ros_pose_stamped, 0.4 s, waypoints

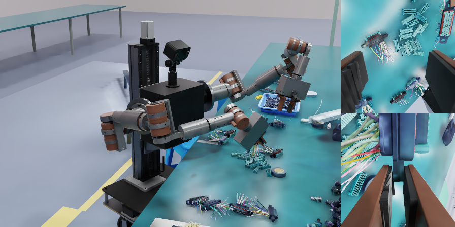R 589 24 140, 7 73 -68, 23 65 72, 8. L 583 210 245, -12 -30 -95, -36 -88 32, 50. Base. Camera 1442 -1400 861, -66 67 -34, 71 70 0
right_pose: {position: {x: 0.5890, y: 0.0236, z: 0.1404}, orientation: {x: -0.121, y: -0.908, z: -0.400, w: 0.013}}
right_gripper: {position: 0.0083}
left_pose: {position: {x: 0.5827, y: 0.2096, z: 0.2448}, orientation: {x: 0.968, y: -0.190, z: -0.031, w: 0.161}}
left_gripper: {position: 0.0500}
base: {forward: 0.0000, left: 0.0000, turn_left: 0.000}

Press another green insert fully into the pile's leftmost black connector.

right_pose: {position: {x: 0.5899, y: 0.0205, z: 0.1362}, orientation: {x: -0.122, y: -0.908, z: -0.400, w: 0.013}}
right_gripper: {position: 0.0000}
left_pose: {position: {x: 0.5945, y: 0.2528, z: 0.2795}, orientation: {x: 0.975, y: -0.201, z: -0.012, w: 0.091}}
left_gripper: {position: 0.0496}
base: {forward: 0.0000, left: 0.0000, turn_left: 0.001}
